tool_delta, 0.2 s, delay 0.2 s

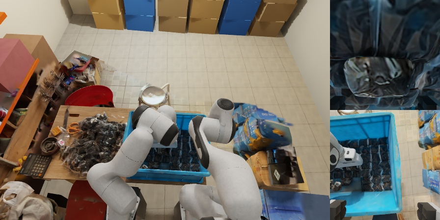R 253 903 422, -2 100 0, 99 2 -16, 78. L 22 1319 479, 0 86 -52, 100 0 -1, 78. Camera 1382, 2 85 53, 100 -3 0

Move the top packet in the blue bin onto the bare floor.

L517498508502502503499
